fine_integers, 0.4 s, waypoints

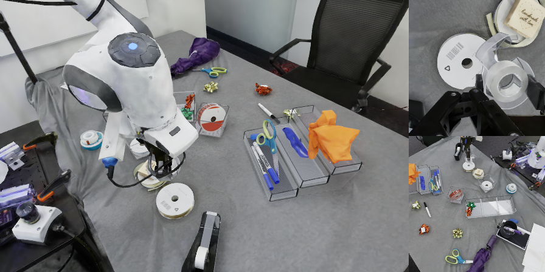R 417 -340 123, 10 20 -97, 58 78 22, 53. Camera 259 -752 602, 41 62 -67, 80 -59 -6
41723,-33968,12295,9593,29317,3474,5331

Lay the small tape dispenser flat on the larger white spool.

40655,-35948,11577,9994,28946,3162,4170
